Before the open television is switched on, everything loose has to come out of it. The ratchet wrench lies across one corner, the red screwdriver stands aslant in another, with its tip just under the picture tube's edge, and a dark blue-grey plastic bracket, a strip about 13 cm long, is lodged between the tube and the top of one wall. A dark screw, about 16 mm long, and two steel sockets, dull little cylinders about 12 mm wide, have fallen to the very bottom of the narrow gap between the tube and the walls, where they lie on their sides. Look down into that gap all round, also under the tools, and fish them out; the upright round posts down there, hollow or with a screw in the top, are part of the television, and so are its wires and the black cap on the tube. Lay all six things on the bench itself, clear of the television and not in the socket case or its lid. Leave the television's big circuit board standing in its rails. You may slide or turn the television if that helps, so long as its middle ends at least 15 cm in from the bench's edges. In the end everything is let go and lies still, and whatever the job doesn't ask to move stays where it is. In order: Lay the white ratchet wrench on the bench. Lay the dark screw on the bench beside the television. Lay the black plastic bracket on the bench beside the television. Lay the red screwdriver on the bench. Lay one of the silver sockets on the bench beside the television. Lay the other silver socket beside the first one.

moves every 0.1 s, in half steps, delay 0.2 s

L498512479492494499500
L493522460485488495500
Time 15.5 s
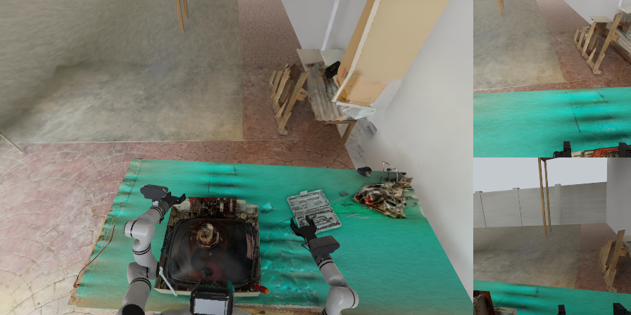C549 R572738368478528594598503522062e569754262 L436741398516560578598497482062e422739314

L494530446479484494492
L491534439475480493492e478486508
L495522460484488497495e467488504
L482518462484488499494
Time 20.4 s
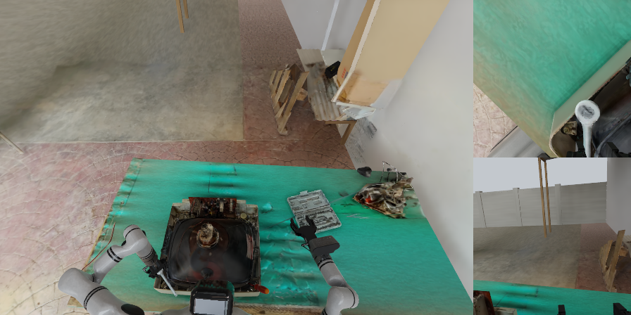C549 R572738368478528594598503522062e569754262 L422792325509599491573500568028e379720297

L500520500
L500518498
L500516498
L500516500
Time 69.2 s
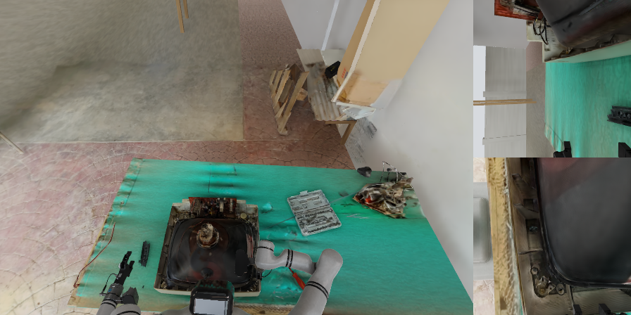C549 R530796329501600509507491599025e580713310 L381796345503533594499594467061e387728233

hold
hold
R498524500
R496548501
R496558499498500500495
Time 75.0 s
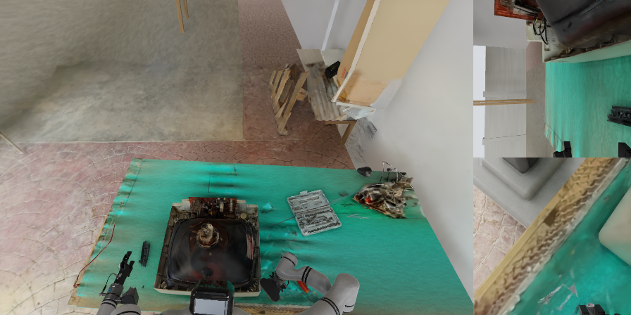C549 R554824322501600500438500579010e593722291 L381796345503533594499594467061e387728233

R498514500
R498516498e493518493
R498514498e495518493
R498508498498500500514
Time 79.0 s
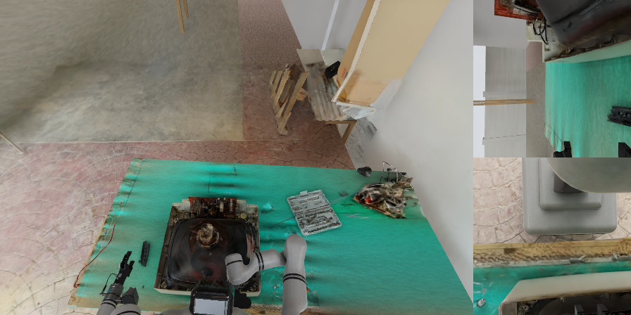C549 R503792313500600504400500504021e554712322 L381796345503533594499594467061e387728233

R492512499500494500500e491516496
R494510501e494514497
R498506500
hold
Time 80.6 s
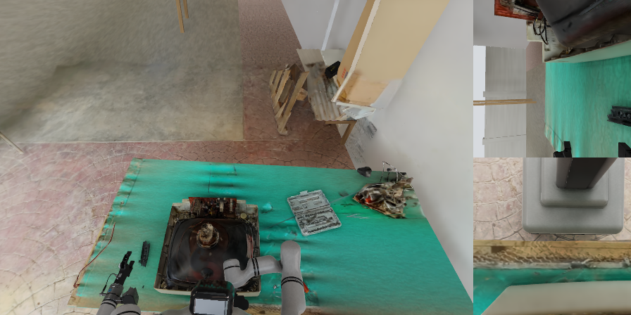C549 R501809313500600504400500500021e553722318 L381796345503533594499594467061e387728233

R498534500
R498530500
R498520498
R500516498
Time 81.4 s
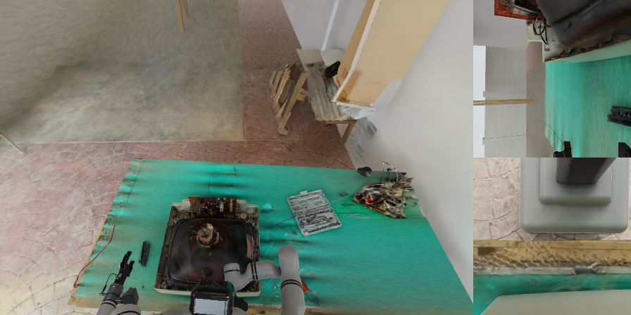C549 R501820314500600504400500501021e553727316 L381796345503533594499594467061e387728233

R500514498
R498510498498500500494
R498508498498500500494
R498504498500500500481
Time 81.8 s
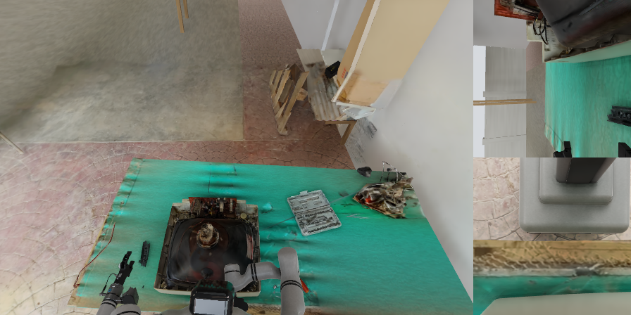C549 R501822314501600504400501500019e552728315 L381796345503533594499594467061e387728233

R500502498500500500484
R500500498500500500488
R500500498500500500488
R500500498500500500488
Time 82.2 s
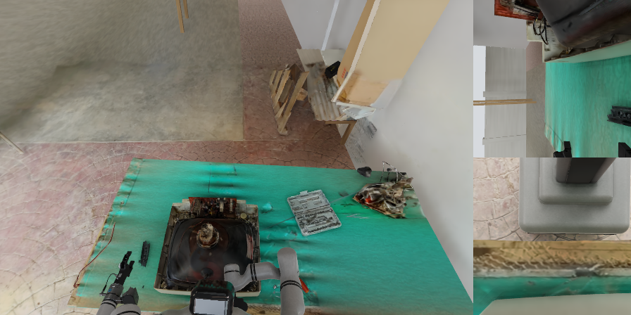C549 R501823314500600504400500501013e552728315 L381796345503533594499594467061e387728233

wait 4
R500484498
R500470498
R498450498
R497440495
R497424495
R499412496
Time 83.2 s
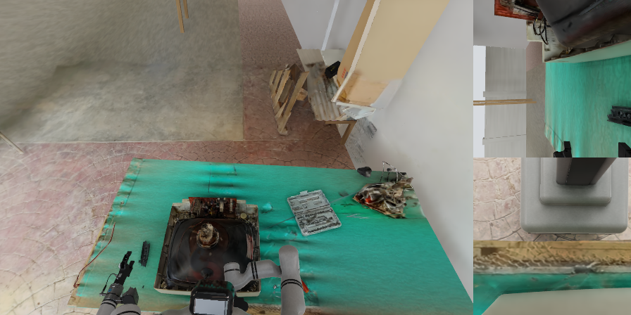C549 R501814314501600504400501501013e553724317 L381796345503533594499594467061e387728233

R509402497
R518394501
R542428502
R562464507502502500490
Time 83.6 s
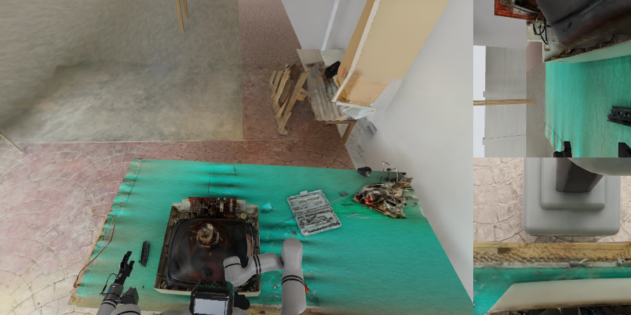C549 R502797312500600503400500501013e554716320 L381796345503533594499594467061e387728233

R572478505e573494481
R544484506e543500486
R546494502500506498490
R559496501
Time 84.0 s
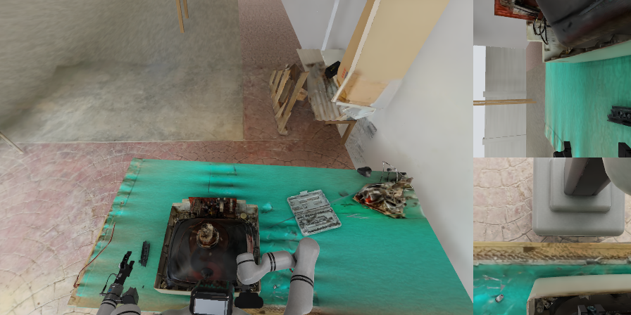C549 R514789312500600503400500501013e566711318 L381796345503533594499594467061e387728233

R573498501500504500490
R546498504
R546506502500506500490
R557514500500504502490
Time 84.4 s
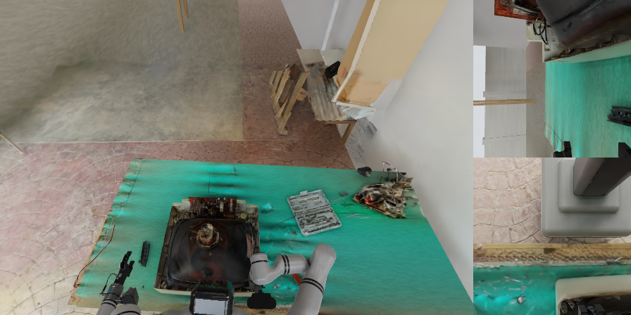C549 R526789311501600502400501503013e578711312 L381796345503533594499594467061e387728233

R573518501500508500490
R548510503500506500490
R540520503500506500490
R546534502
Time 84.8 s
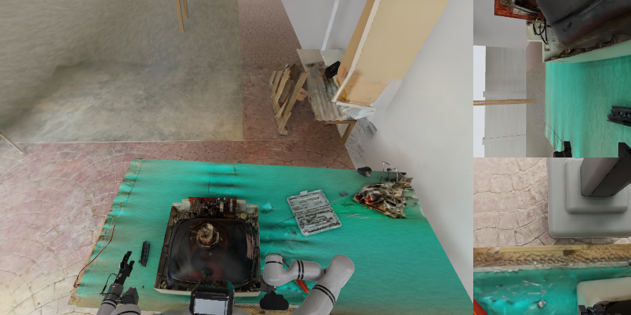C549 R537792310501600501400501505013e589711302 L381796345503533594499594467061e387728233

R561544499500506498490
R540528501500506500490e527514454
R530536501e515522460
R530554501500506500490
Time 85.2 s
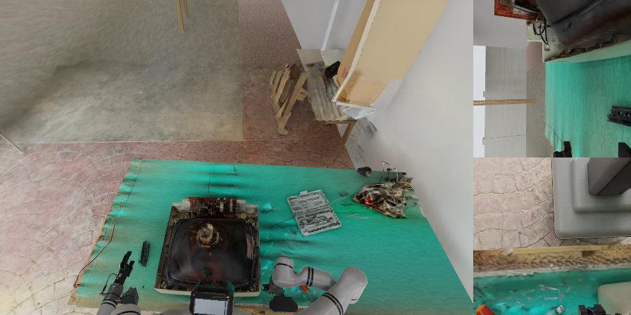C549 R546799309500600500400500507013e596713293 L381796345503533594499594467061e387728233

R533564498500506500490
R518540501
R514542501500504500490
R514552503
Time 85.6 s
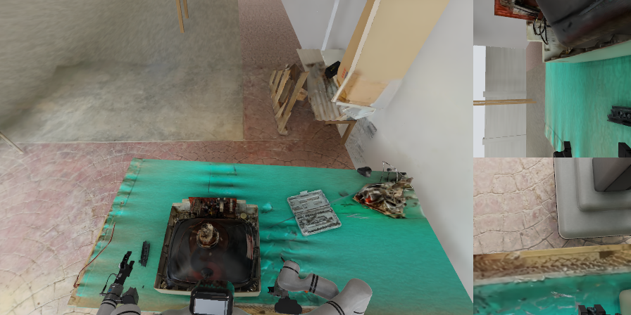C549 R552809308500600500400500509013e598718286 L381796345503533594499594467061e387728233

R514552501500504500490
R510534502
R506526503
R503526505
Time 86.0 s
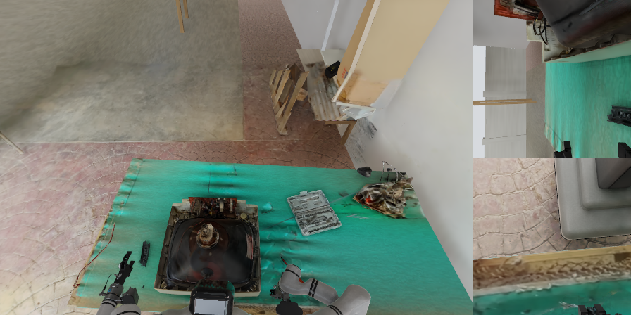C549 R554819308500600500401500511013e598722282 L381796345503533594499594467061e387728233

R499526504
R499520504
R501514504
R503512507
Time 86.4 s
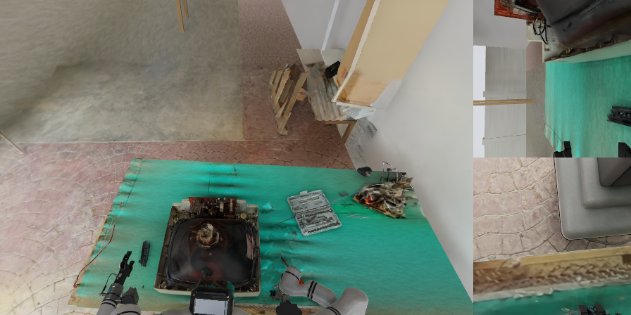C549 R554824308500600500401500511013e597724281 L381796345503533594499594467061e387728233

R501514504
R501514504
R501514504
R501508506500500498514
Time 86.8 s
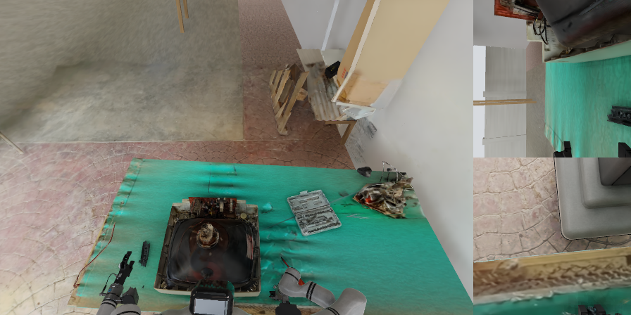C549 R554826308500600500401500511013e596726281 L381796345503533594499594467061e387728233

R499502504500500498510
R501500506502500500507
R503500507
R503498507
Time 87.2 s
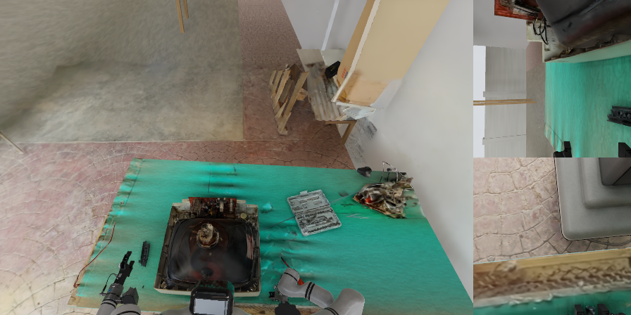C549 R554828308500600499401500511022e596727281 L381796345503533594499594467061e387728233

R503498507
R503498505
R503500505
hold
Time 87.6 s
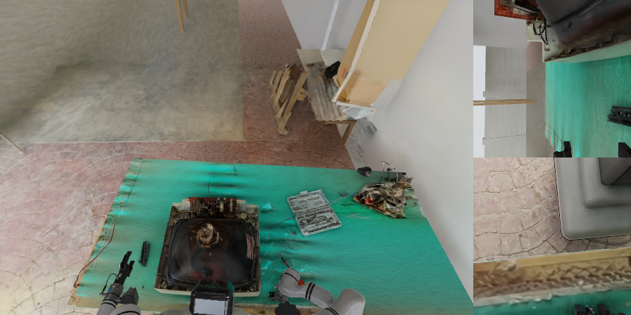C549 R554828308500600500401500511022e596726280 L381796345503533594499594467061e387728233

hold
hold
hold
R500472500500500500511
R502446500500500500511
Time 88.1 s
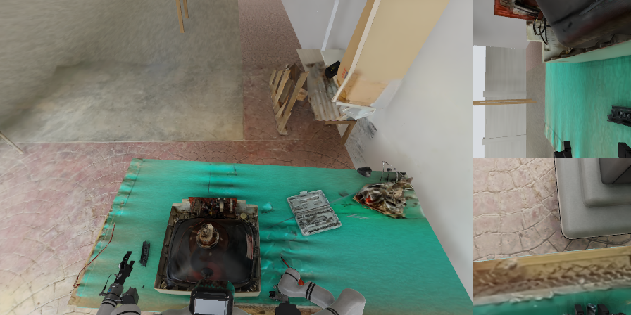C549 R555828308500600500401500511022e597725281 L381796345503533594499594467061e387728233

R515426505500500498514
R527416507500500498509
R535414510500500498511
R537418509498500498507
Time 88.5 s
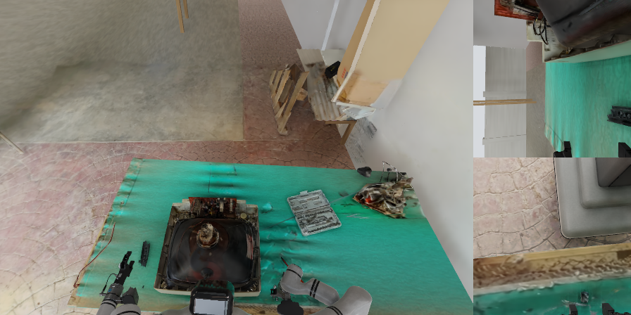C549 R556813310499600501401499511038e600717281 L381796345503533594499594467061e387728233

R531432506498500498508
R526444505500500498505
R514470501
R506492499
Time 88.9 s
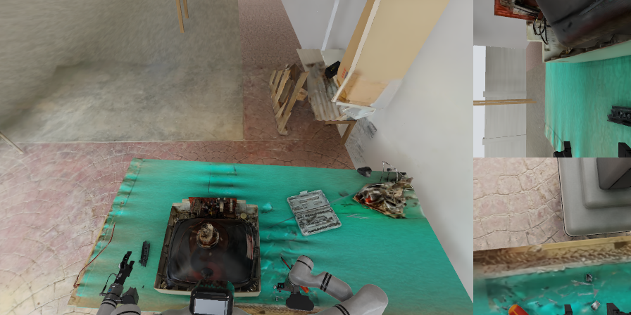C549 R561800311500600500401500511047e603706281 L381796345503533594499594467061e387728233

hold
hold
hold
hold
